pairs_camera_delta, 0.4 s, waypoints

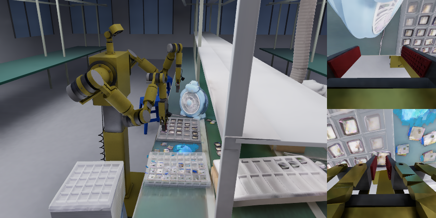R 6 131 1623, 4 93 37, -25 37 -90, 20. L 116 -148 1990, -2 94 34, -12 34 -93, 83. Camera 761, 0 -94 -34

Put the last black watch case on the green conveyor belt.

R: position x=+8 y=-16 z=-10 rotation rx=+0.2 ry=-0.2 rz=-0.5 grip=+9 | L: rotation rx=+0.0 ry=+0.0 rz=+0.1
